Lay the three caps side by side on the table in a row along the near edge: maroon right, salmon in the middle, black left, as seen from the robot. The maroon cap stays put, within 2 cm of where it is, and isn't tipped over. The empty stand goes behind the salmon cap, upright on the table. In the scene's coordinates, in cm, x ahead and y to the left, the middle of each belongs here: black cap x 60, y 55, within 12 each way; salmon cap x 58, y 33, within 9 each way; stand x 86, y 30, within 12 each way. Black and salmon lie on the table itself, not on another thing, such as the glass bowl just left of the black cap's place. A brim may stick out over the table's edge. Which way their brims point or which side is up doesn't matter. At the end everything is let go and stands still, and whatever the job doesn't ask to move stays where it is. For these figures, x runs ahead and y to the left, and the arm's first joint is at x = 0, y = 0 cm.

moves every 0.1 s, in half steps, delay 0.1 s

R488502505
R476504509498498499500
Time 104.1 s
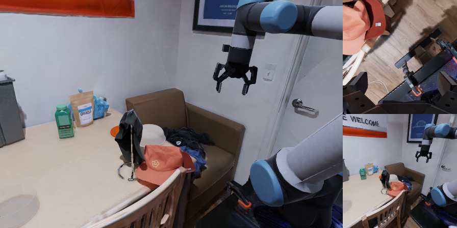C524 R558559429498600500600502497085

R441510522494494499500
R411516535489490499500
R373522549486486497500
R341528561483484497500
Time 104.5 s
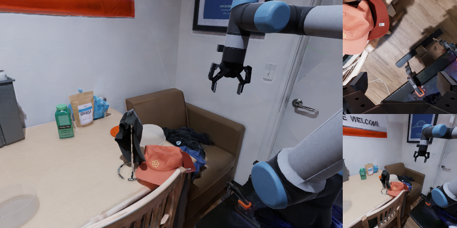C524 R554560430498600499600502498085

R318530569481482496500
R304534573480482495500
R299536574480480495500
R296538575478480494500
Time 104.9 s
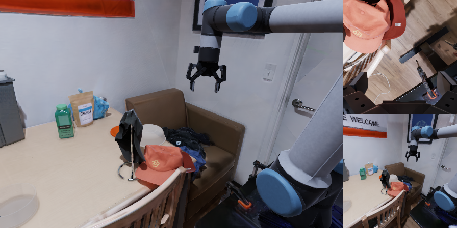C524 R533563439500600491600501506085

R293538576478480494500
R293538576478480494500
R294540574477480496500
R296540575477480496500
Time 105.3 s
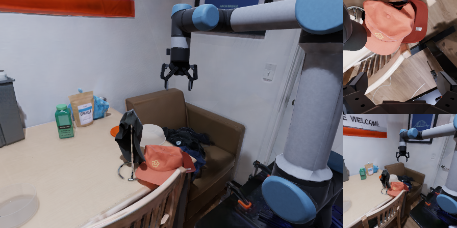C524 R511566448503599484599500513085

R296540575477480496500
R296540575478480494500
R306538569480480495500
R317538566480482495500
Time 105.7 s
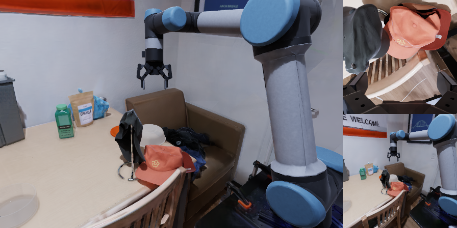C524 R484570459506596474597500523085

R347542551480484495500
R373548541480486495500
R414564522478490494500
R445578508476494493500
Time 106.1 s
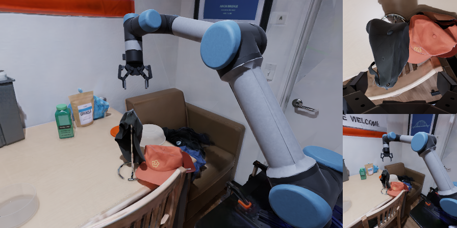C524 R464574466510594467596500529085

R471576498479496493500
R486568492481498494500
R493548492487498495500
R497532494490498497500
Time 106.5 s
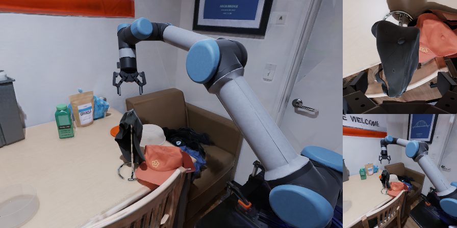C524 R459582467513591460595500531085

R499520495495500497500
R499512497
R499508497
R499506497
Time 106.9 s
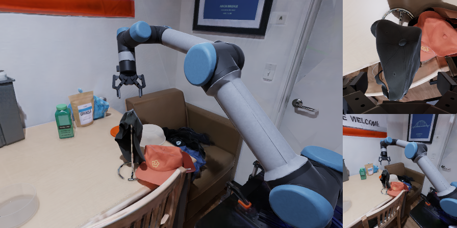C524 R459585467514589457595500531085

R499506497
R499504497
hold
hold
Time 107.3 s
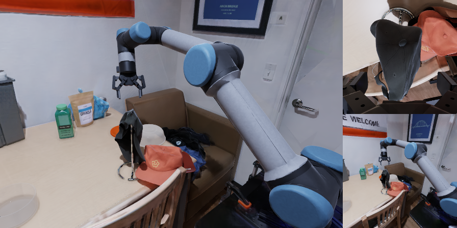C524 R459585467514589457595500531085

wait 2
R501508494497498501500
R502516488
R504538472494494499500
R505556459492492498500
R509564452492490498500
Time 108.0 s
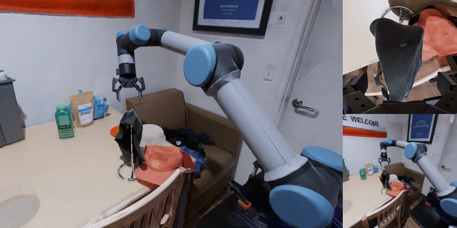C524 R459587465515588456595500532085

R510568450494492499500
R512568454497494498500
R514566455
R514554464
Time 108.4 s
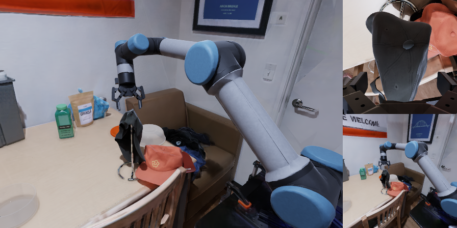C524 R460596460518587453594500535085

R511542472
R508524482
R504512489
R503502495
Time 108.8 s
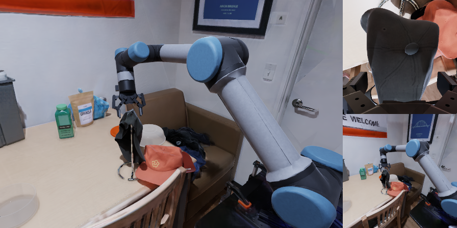C524 R461603456519586453593499536085

R502496497
R501494498
R500492500
R500492500
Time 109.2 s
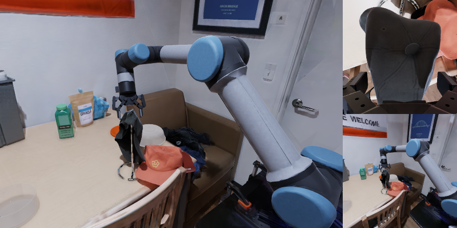C524 R461605455519586453593499536085

R500494500
R500496500
hold
hold
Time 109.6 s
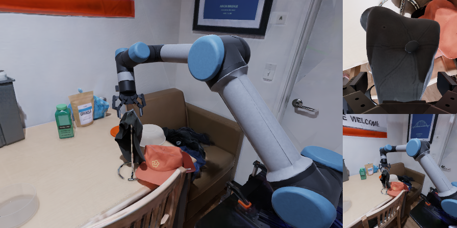C524 R461604455518587454593499536085

hold
hold
R500502500500500500460
R500502500500500500460
R500502500500500500460
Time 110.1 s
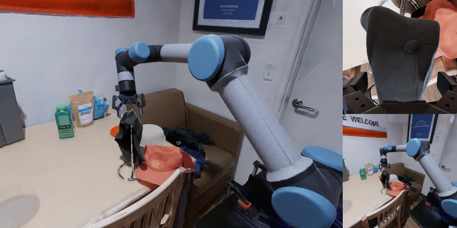C524 R461603455518587454593499536085

hold
R500500500500500500460
R500502500500500500460
R500502500500500500460
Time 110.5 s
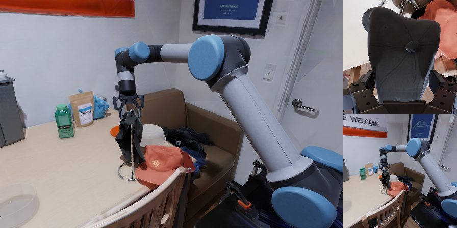C524 R461603455518587454593499536065

R500502500500500500460
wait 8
R500488500
R502478501
R501452503
R500428504
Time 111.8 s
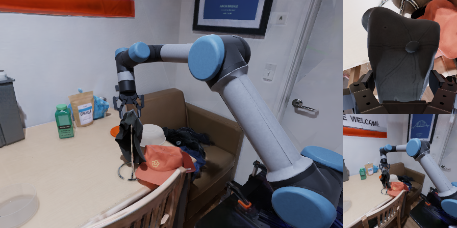C524 R461603455518587454593499536065

R499398506
R499372506
R501370507
R501372507
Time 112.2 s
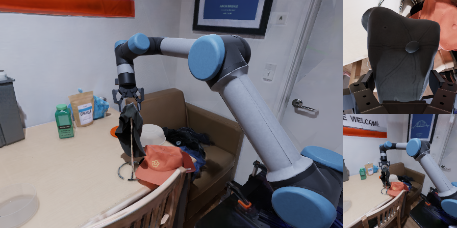C524 R461593455519586453593499536065

R501396507
R501420507
R501448505
R501470505
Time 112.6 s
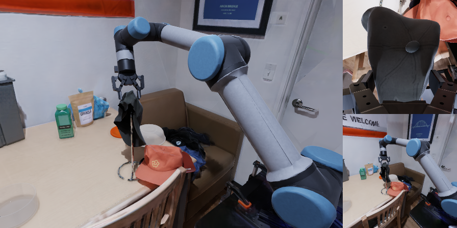C524 R461581455518587454593499536065

R501486505
R501494505
R501498505
R501500505
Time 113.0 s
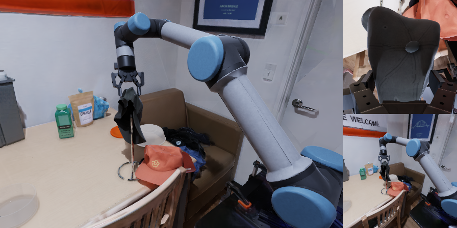C524 R461577455518587454593500536065

R501500505
hold
hold
hold
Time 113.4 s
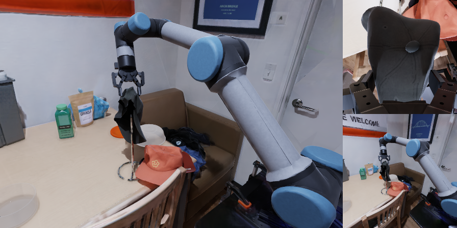C524 R461577456518587454593500536065

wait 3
R499496497504496498490
R498492499508492498490
R497482498521480491490
R496472500535470488490
R493458501550456480490
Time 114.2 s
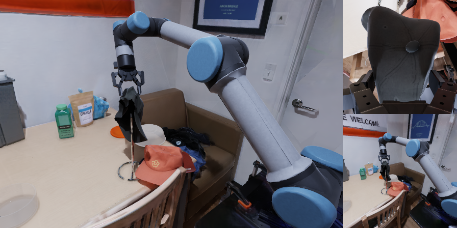C524 R461577456520588456593498538065

R492446502562444476490
R486438497571436472490
R481430489576432472490
R468432468577428470490
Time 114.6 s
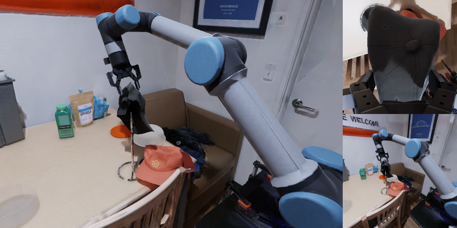C524 R461572457536592485581477554065

R456434447577428470490
R440444415576426467490
R425452388574426466490
R412460360573424465490
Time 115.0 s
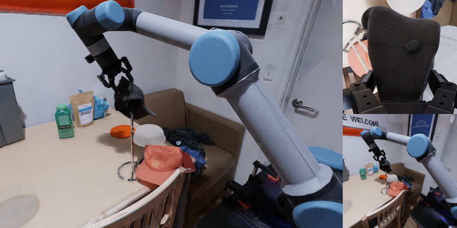C524 R456566452547584526557448564064

R401466338574424464490
R397480326569426468490
R396492319564428472490
R404518321551434483490
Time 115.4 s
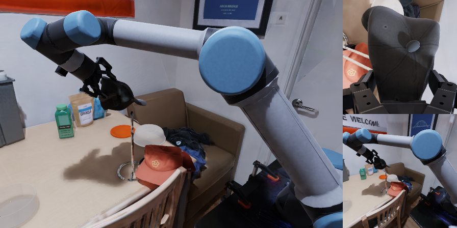C524 R445563434544564563527423558064

R412542323539440492490
R426576331522448506490
R436600337508454518490
R448624344495458529490
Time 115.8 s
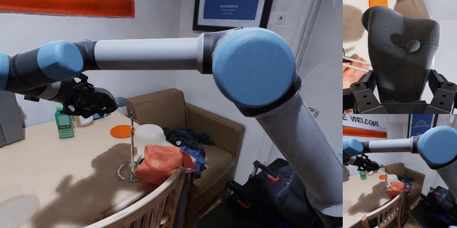C524 R435567416530549582510413549064

R457642349486462536490
R462652352479464541490
R464658353475466543490
R466662361474468541490
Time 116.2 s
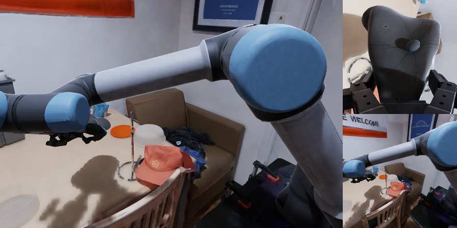C524 R427585396508555583513417554064

R469666369475470539490
R475678394479476532490
R481690416483482525490
R491686444488488516490
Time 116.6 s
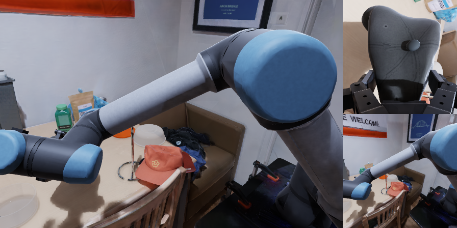C524 R424603382490562578518424563064

R495682465494492510490
R500656479497496505490
R502634488
R502606492
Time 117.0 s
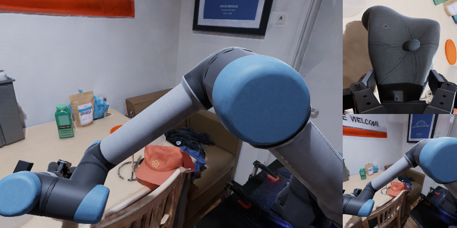C524 R422626376482564575521428567064

R503584495
R503564495
R502550497
R500534496
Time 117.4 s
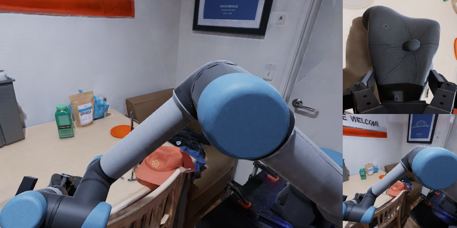C524 R422637375482564575520428567064

R500522496
R500514496
R500512496
R501510494
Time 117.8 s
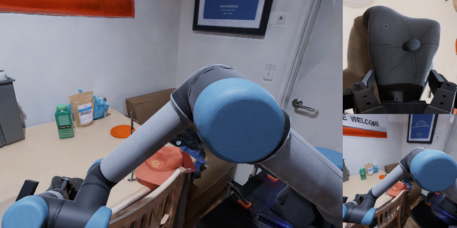C524 R422640375481564575521428566064

R501510494
R501510494
R501510494
R503510495
R503510495
R503510495
R503510495
R503510495
R503510495498498499521
R503510495498498499521
R503510495498498499521
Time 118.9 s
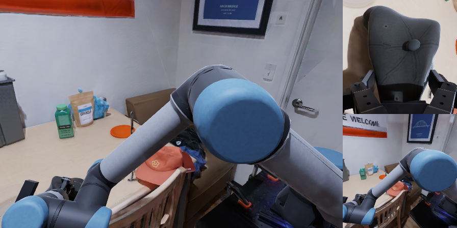C524 R422640375481564575521428566064

R503510495498500499521
R502510497498500499516
R502506497
R501504498
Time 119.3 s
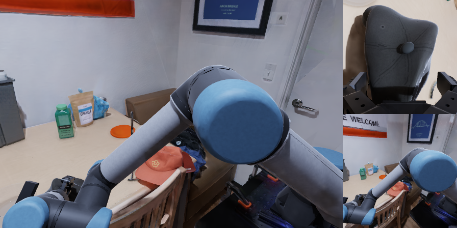C524 R422641375481564574521429567085

hold
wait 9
R501490489
R505482480
R509466464
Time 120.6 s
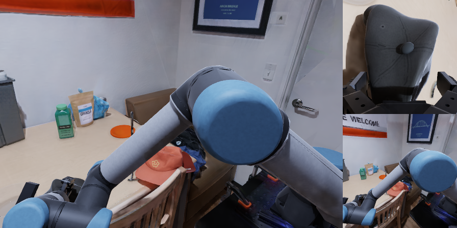C524 R422641375481564574520429567085

R512450451
R517426438
R521408427
R530398448493496501500
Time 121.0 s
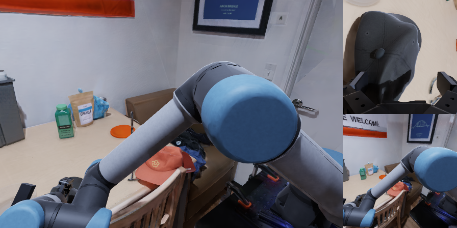C524 R424637369482564574520428567085

R538396473487494502500
R552394525476488502500
R566392570466482504500
R580388610456478505500
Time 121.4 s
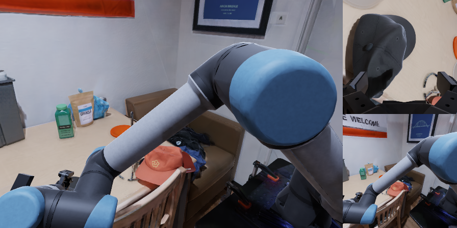C524 R427627365480567572519431569085

R590382637450474506500
R596378651447472509500
R600376660445470508500
R600374663444470509500
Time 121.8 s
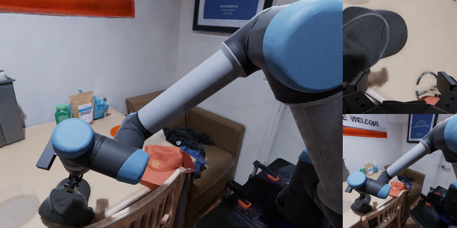C524 R438612381473580554512448584085

R602374664442468508500
R604374665442468508500
R605374663442470508500
R607374664444470509500
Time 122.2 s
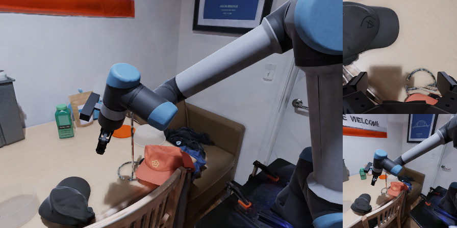C524 R449600399467589532503467594085

R606374666444472509500
R597398668454476508500
R589418671463482509500
R572446661475488507500
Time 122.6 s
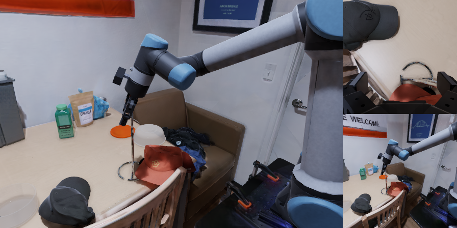C524 R461586419463593506491490599085

R558470648485492505500
R541484618494496503500
R529494590
R517498558
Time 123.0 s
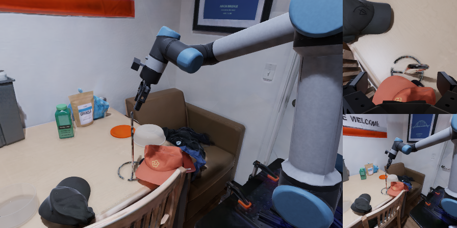C524 R470581439461592495487500599085

R510498535
R503498518
R501498510
R499498506
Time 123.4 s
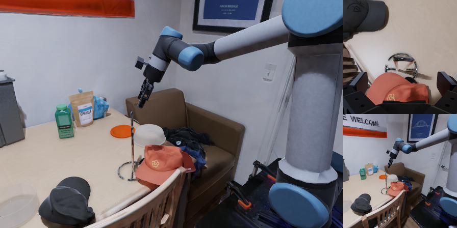C524 R472581444460592494486500599085

hold
hold
hold
hold
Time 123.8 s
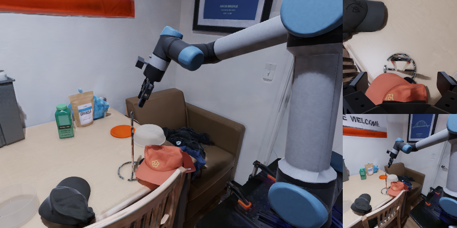C524 R472580445460592494486500599085

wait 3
R495514497500502500483
R490528497500502500483
R479558497500504500483
R468584496500506500490
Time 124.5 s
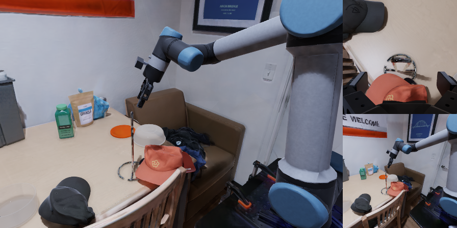C524 R471582445460591495487500599078

R462598494
R457606494
R465592494
R471576495
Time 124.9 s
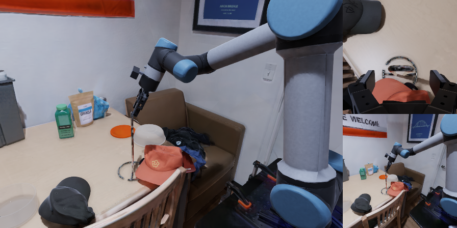C524 R467590444460591495489500599068

R481554496
R490534497
R497520498
R501512498
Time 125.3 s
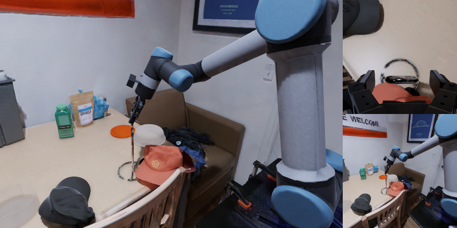C524 R464599444459591496489500599068

R501508498
R503506499
R503504499
hold
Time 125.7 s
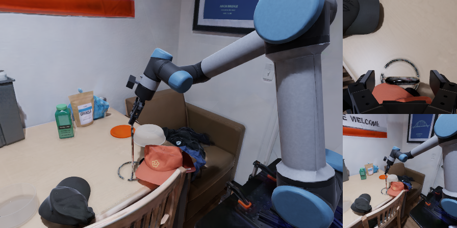C524 R464600444460591496489500599068

hold
hold
hold
hold
R499498502500500500460
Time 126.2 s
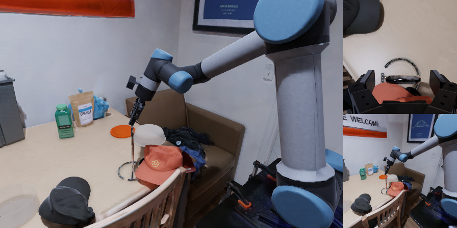C524 R464600444460591495489500599068

R499498502500500500460
R499498502500500500460
hold
R499498502500500500460
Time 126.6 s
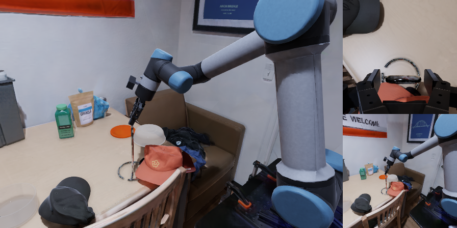C524 R464600444460591495489500599047

R499498502500500500460
R499500502500500500464
R499500502500500500464
R500500500500500500464
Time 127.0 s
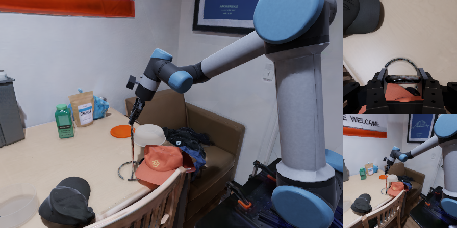C524 R464600444460592495489500599036

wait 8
R490496501
R478494502
R451492505
R427490507
R399486523500506500490
R380482537500510500490
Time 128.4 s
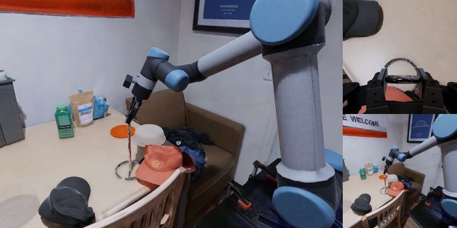C524 R459599445460592495489500599036

R353476564500520500490
R332470584500526500490
R316472600500532500490
R307474609499534502490
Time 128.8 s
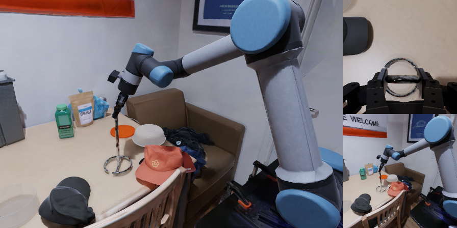C524 R446597450460592498495500600036

R302484613499536502490
R301494615499536502490
R315504606500534500490
R326512599500532500490
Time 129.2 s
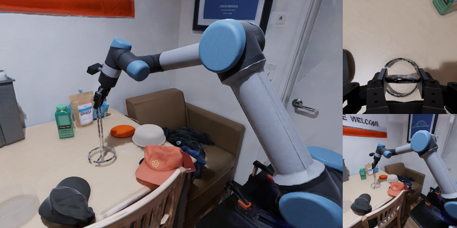C524 R420594466460591504511500599036

R358516580500526500490
R385518564500520500490
R422524541500514500490
R449528524500508500490
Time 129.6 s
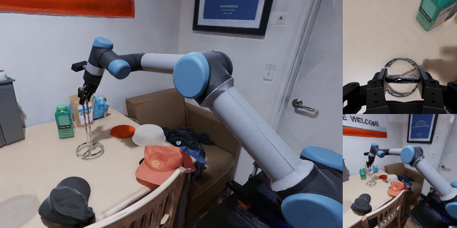C524 R401595477460591509522500597036

R471532511
R484534504
R490526501
R494518499
